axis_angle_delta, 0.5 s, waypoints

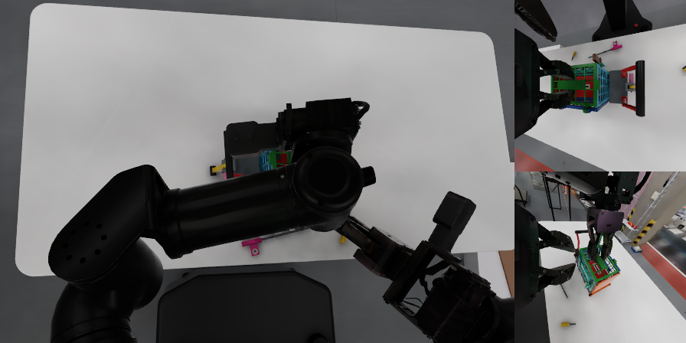R 338 -33 222, 56 40 -72, -21 -77 -60, 30. L 436 -31 169, 1 -26 -96, 100 4 0, 24. Camera 300 194 843, 15 -18 -97, -3 -98 18

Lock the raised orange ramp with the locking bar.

right position: -4.5 5.4 -4.9; rotation: 0.17 0.73 -0.66 34.6; gripper: 3.1
left gripper: 0.0
